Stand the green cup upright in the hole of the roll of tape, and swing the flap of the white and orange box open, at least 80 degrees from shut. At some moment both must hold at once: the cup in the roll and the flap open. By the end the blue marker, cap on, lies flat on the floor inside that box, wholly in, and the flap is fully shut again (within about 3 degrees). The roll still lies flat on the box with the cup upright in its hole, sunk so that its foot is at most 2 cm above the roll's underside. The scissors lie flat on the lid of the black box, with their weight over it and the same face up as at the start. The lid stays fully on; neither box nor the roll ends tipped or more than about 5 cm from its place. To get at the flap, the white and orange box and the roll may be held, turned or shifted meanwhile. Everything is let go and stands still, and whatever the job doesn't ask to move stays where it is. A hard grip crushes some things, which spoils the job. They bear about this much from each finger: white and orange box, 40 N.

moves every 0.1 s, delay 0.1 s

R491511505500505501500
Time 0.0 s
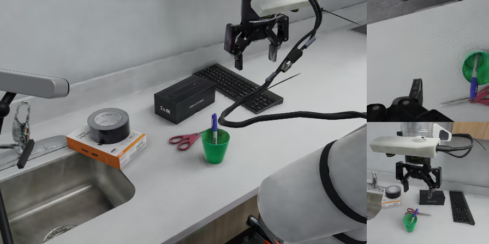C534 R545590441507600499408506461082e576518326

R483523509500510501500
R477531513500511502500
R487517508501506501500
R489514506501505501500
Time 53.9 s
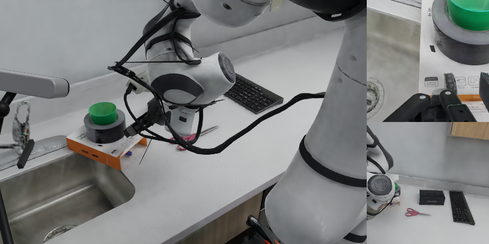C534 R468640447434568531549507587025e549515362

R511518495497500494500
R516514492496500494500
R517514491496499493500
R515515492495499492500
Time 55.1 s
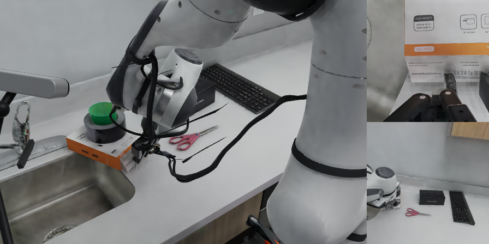C534 R474660443463592513549507587025e540519371

R496501505498500498500
R495501505499500497500
R496501504
R495501503
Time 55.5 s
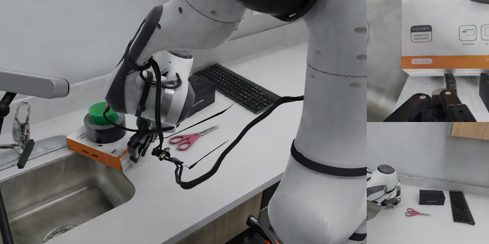C534 R472660445467594511549507587025e538520373

R496501504
R496501505
R496500504
R497500503
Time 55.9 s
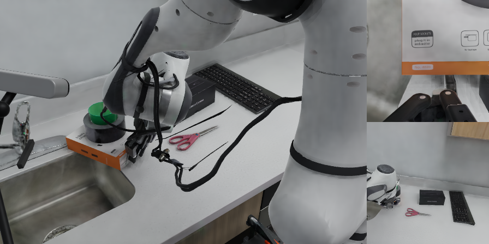C534 R470661445467594511549507587025e537520373

R499500502
hold
R500499502
R500499502
R500499502
hold
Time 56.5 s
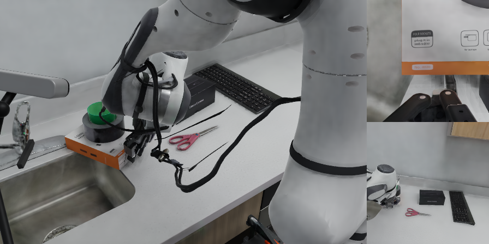C534 R470661446467594511549507587025e537521374

hold
hold
R509493495500500500516
R518486490500500500516
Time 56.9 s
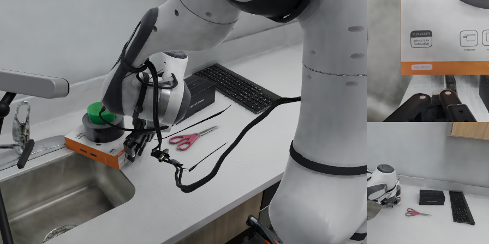C534 R470661446467594511549507587026e538520373

R520472491498493497514
R514464496496485494506
R513463504496484492500
R514467504497485492500
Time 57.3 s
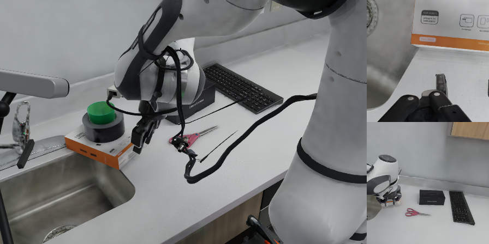C534 R476648444471596505537506593041e547516366

R516475505498484492500
R518478508499484492500
R522484514500484492500
R523488514501484491500
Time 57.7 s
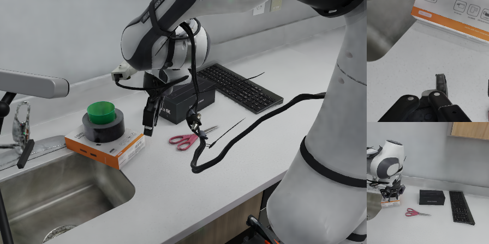C534 R483638448482598498514505599041e552515363

R523492516502484492500
R524494517502484493500
R525497518502484494500
R525498518501484494500
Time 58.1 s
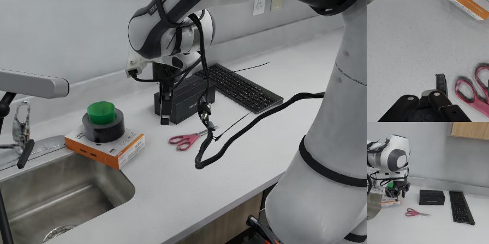C534 R493634455493600499490501600041e552515364

R525501518501483496500
R525503518500482497500
R525506517500484498500
R520507515500487499500
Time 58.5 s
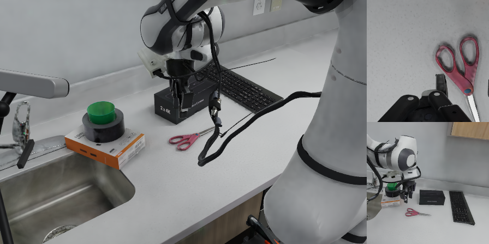C534 R503634463500600500465500594041e552516367

R515506511500489500500
R508503505500494500500
R506502504499495500500
R506503505499494501500
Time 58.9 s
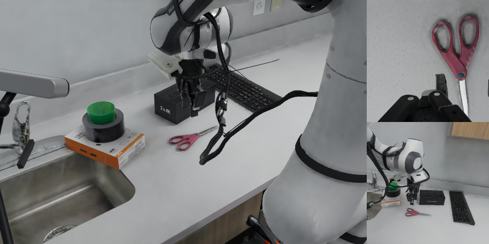C534 R509636468500600500453500588041e552516370

R509504506499495501500
R507503505500496501500
R504502503500496500500
R505503503500496500500
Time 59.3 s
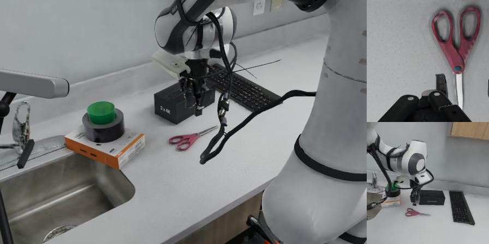C534 R511637470500600500447500585041e551517371

R507503504500496500500
R506502504500496500500
R503501501
hold
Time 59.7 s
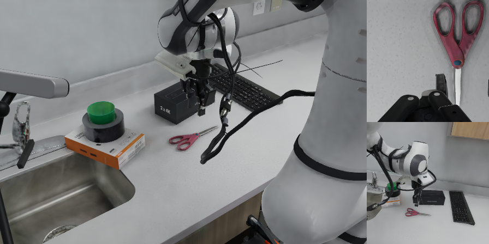C534 R513638472500600500443500582041e551517372

hold
hold
R502516501
R503530503
R502539505
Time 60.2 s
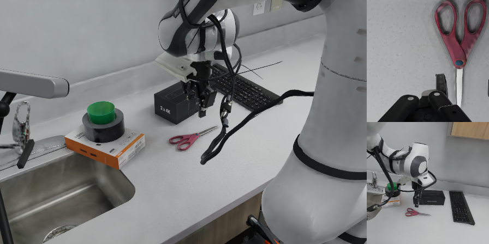C534 R514642472501600500442501582041e551517373

R500522503
R500514501499499501500
R501515500
R501521501
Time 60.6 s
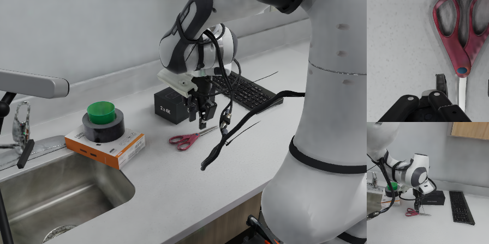C534 R515652473500600499442501581041e547520379

R499518502
R498511500
R500508500
R500508500
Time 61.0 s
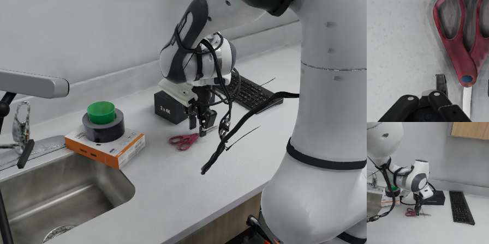C534 R515659473500600499441501581041e545522383

R499508500
R499507500
R499507500
R500507500
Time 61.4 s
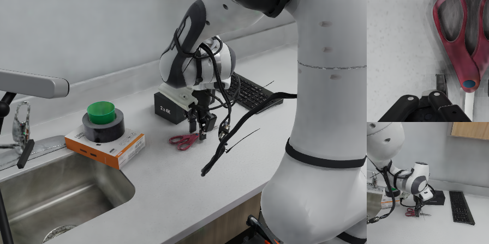C534 R515662473500600499441501581041e544523385

R499504499
hold
hold
hold
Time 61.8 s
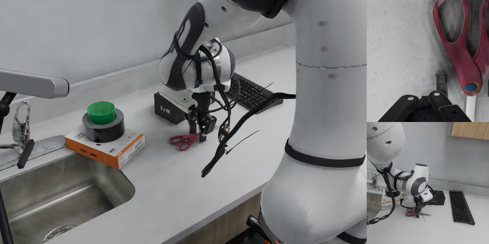C534 R515663473500600499441501581041e543524386

hold
R500500500500500501460
R500500500500500500460
R500500500500500500462
R500500499500500500470
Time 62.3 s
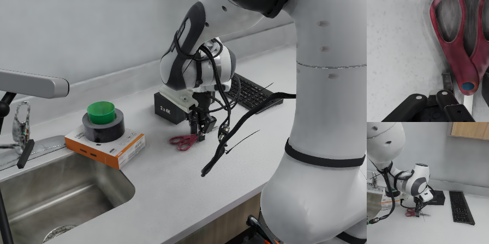C534 R515663474500600499441501581028e543524386

R500501499500500500473
R500501499500500500474
R500501500500500500474
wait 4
R499478507
R498456514500498500490
R497441524500496500490
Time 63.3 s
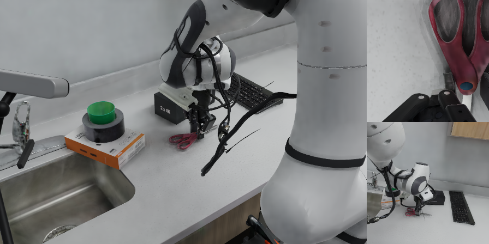C534 R515659475499600499441500581027e544523385

R497447528499495499490
R499476519499497499490
R500494507
R501502499
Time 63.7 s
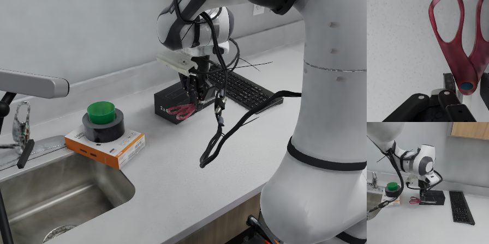C534 R513642483500600498437501578027e546521382

R500498502
R500497502
R500497501
hold
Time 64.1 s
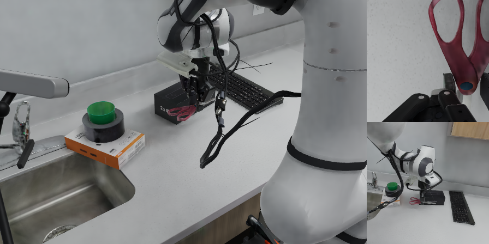C534 R513642483500600499437501578027e546521382

hold
hold
R498492513500498500490
R496485526500496500490
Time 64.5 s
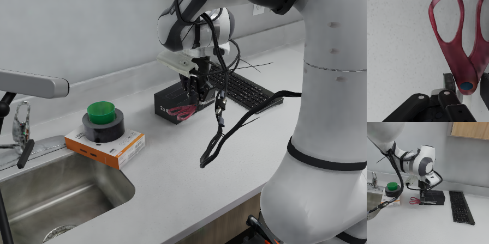C534 R513642484500600499436501577027e546522383

R495482534500496500490
R497491521
R496498521500498499490
R495500528500497499490
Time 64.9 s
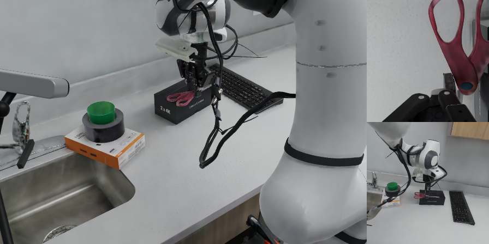C534 R512636494500600499433500574027e544525388

R494500538500497500490
R496501525
R496504519499497500490
R496506518500497500490
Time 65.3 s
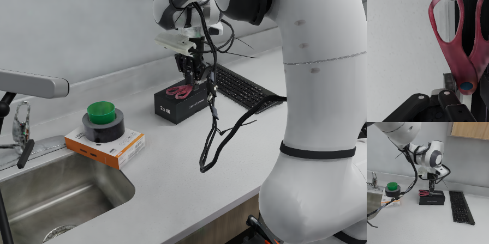C534 R510636506500600499430501571027e541531396

R496509523500498500490
R498508518500498500490
R497504513
R497502510500499500490
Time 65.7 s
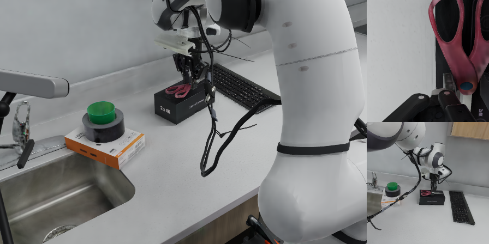C534 R509639513500600499428501569027e539536402

R498502506
R499504504
R499506503
R499508504
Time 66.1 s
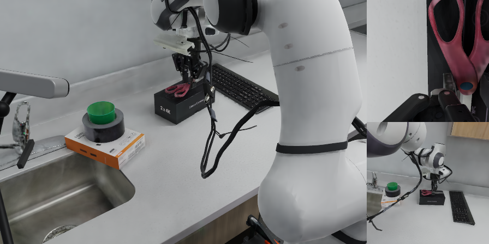C534 R509641516501600499427501568027e538538404

R498506504
R499504502
R499504501
R499504501
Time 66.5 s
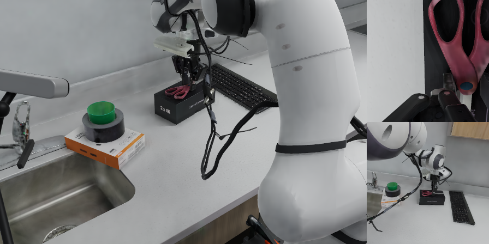C534 R509643516501600499427501568027e538540405

R499503501
hold
hold
hold
R499501501500500500515
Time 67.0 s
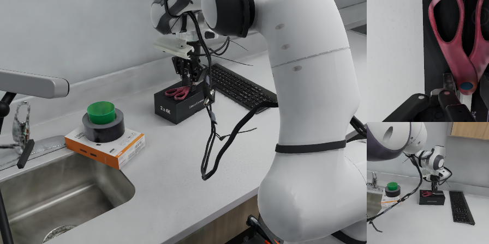C534 R509643516501600499427501568027e538540405

R500501501500500500515
R500500501500500500515
R500500500500500500509
hold
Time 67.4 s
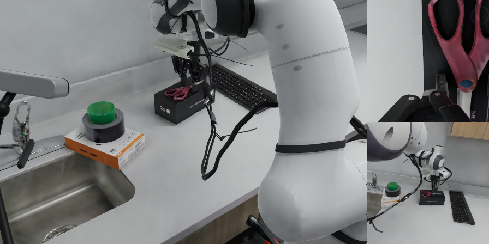C534 R509643517500600499427501568041e538540405

hold
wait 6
R501482495
R501463490
R502466476
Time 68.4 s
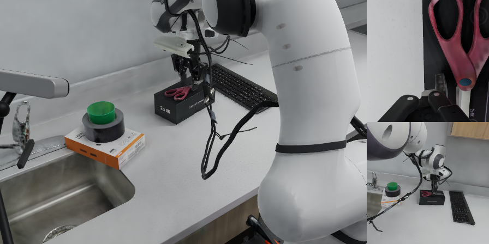C534 R509639516500600500427501568041e539538404

R502485468
R503502469
R501499484
R502494486
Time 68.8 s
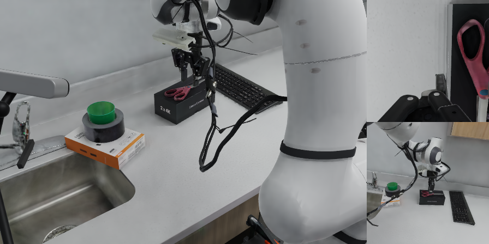C534 R509633505500600499427501568041e541530395

R502497486
R501498484
R500497488
R501498491
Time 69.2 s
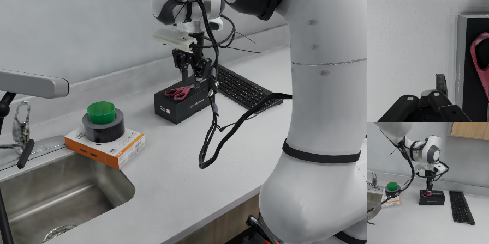C534 R510631499500600499427501568041e543526390

R501499492
R501498493
R500498493
R501498493
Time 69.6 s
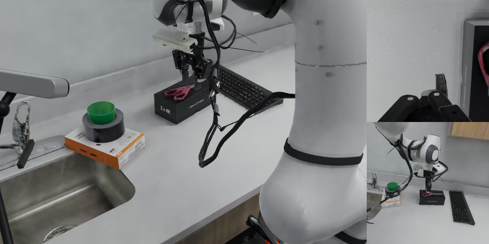C534 R510630496500600499427501568041e544525387

R500499494
R500499497
hold
hold
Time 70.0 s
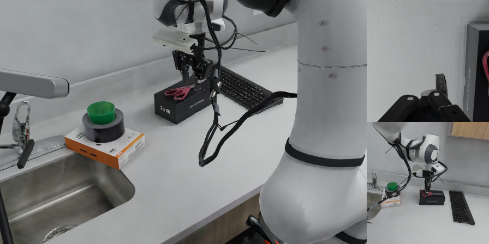C534 R510630494500600499427501568041e545524386

hold
hold
hold
hold
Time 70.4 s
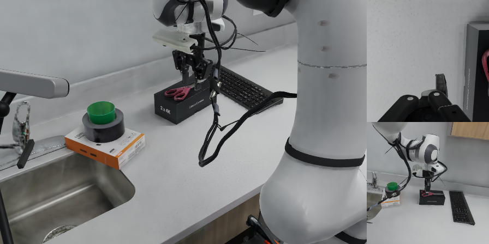C534 R510630494500600499427501568041e545524386

hold
hold
hold
hold
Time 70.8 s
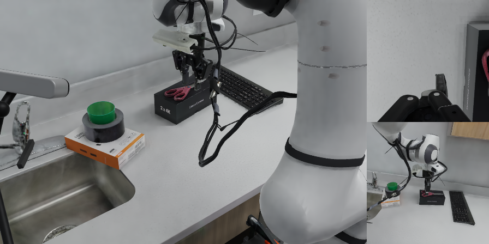C534 R510630494500600499427501568041e545524386

hold
hold
hold
hold
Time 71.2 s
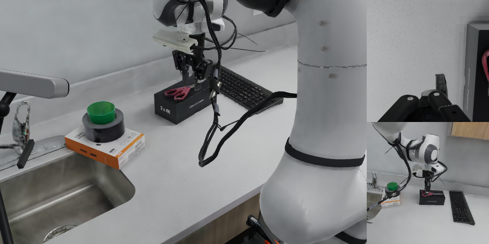C534 R510630494500600499427501568041e545524386

done
